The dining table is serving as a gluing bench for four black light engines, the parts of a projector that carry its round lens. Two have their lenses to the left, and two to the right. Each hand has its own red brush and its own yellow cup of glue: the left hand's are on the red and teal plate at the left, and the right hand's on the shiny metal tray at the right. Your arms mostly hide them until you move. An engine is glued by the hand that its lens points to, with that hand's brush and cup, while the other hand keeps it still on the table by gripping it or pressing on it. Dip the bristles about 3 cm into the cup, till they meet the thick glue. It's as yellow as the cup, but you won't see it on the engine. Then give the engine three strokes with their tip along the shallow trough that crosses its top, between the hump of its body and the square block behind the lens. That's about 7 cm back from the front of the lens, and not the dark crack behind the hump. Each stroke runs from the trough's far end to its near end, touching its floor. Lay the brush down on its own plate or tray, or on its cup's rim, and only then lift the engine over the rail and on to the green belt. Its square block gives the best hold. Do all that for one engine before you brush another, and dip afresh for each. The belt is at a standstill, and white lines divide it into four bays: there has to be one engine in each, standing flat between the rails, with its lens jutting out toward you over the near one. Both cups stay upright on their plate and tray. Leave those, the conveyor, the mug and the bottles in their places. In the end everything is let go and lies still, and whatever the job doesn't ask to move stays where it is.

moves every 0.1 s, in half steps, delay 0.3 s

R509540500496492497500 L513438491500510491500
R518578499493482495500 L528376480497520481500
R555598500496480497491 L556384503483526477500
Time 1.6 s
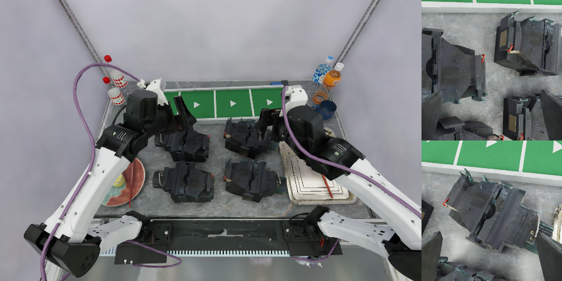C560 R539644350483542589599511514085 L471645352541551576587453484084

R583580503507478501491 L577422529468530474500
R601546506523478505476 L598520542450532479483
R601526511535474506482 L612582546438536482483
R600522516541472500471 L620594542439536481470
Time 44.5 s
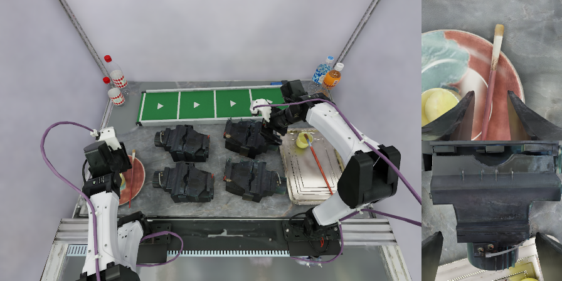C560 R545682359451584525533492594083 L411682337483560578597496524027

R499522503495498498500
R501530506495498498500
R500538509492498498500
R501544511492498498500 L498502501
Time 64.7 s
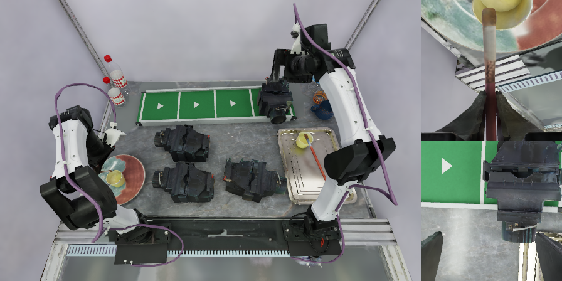C560 R552642394485572568598518502083 L392678321496599490586498450007

R316624400423482542482 L506492485487510498494
R316614409427484542471 L506494485489508497494
R316612418432484542482 L503496489492504498494
R319624423431486537471 L503498494
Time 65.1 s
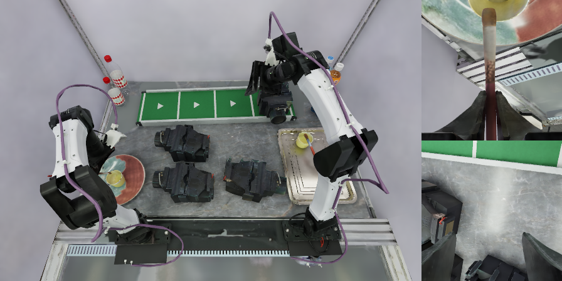C560 R525652383461579546591540508048 L392677319496599487585497448007

R325632424432484534481
R348644430434486525474
R373652434436488516485
R417646447444492505493
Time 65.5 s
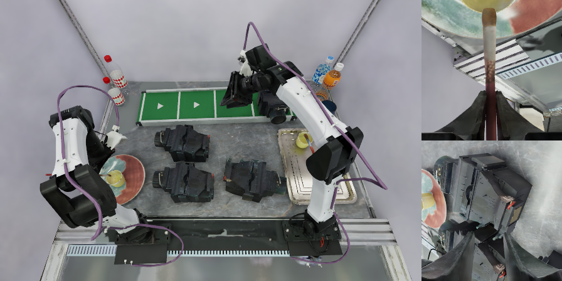C560 R498654374438572532578562509015 L392677318496599483584494446007

R452636458451494497500
R478620469457496492500
R491612471461494487500
R496616468461494483500
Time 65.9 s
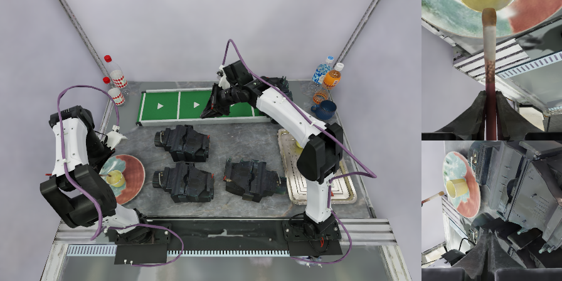C560 R482660369428566522568573505000 L392677318496599483584494446007

R500620466460492481500
R502622465459494479500
R502622465459492479500
R504618466461494478500
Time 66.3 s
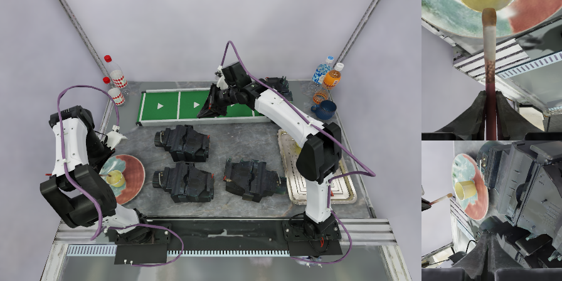C560 R480659370426563523566575505000 L392677318496599483584494446007

R507600467464494481500
R509570470474496485500
R509536479484498491500
R508510489493500495500
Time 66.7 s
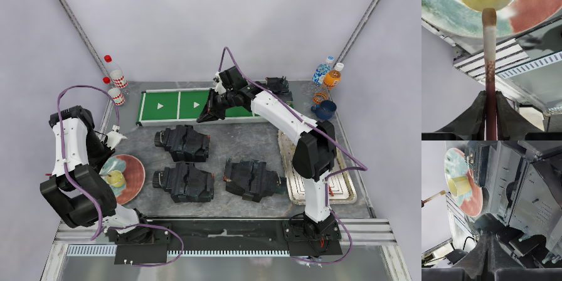C560 R480670368429569514569572499000 L392677318496599483584494446007

R504500495
hold
R501496502
R499494503
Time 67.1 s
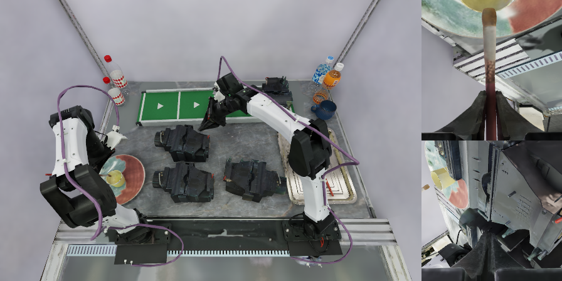C560 R481675366432572508572569494000 L392677318496599483584494446007

R499494503
R499494503
R499494503
R499494503
R499494503
R499496503
R497506504 L501520506
R497518506504500503500 L502538512
R497534506 L505558513
R494546506504498503500 L507574505
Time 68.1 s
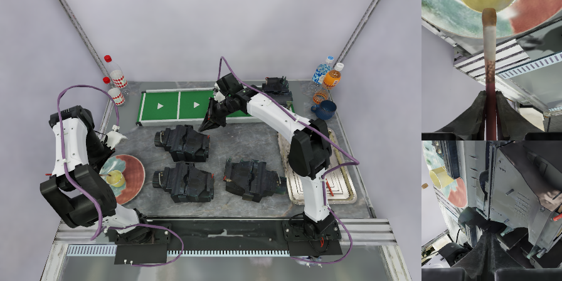C560 R481675365432573507572569494000 L392677318496599484584495446007

R495544507 L505572497
R493540508506498503500 L503562496
R493538508505498502500 L501548497
R497538506 L503540496
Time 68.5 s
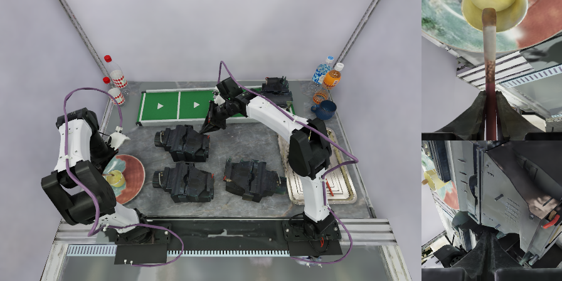C560 R481680365432573507573569494000 L392684320496599484584495446007

R497536506 L503534494
R498542505 L504532491
R500544504 L505526488
R501544506 L507522487
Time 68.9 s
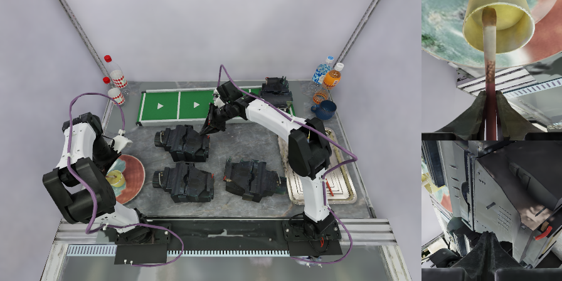C560 R480683365431572508572569495000 L392689321495599486584496446007

R501544506 L507518487
R501542506 L508518485495500498494
R501538506 L507514483494500497494
R501534506 L508510482492500498494
